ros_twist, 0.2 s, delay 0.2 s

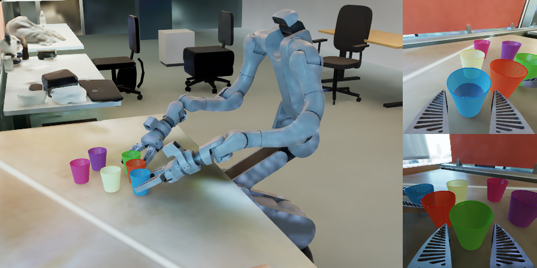R 552 59 39, 72 51 -47, 57 -82 0, 98. L 552 255 42, 78 -40 -48, -45 -89 0, 100. Base. Camera 827 1818 813, -29 -89 -34, -95 31 0

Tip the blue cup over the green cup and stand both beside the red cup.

right_twist: {linear: {x: -0.068, y: -0.059, z: 0.077}, angular: {x: -0.01, y: -0.01, z: -0.01}}
right_gripper: {position: 0.099}
left_twist: {linear: {x: -0.067, y: 0.048, z: 0.092}, angular: {x: -0.01, y: -0.03, z: 0.02}}
left_gripper: {position: 0.102}
cmd_vel: {linear: {x: 0.000, y: 0.000}, angular: {z: 0.00}}
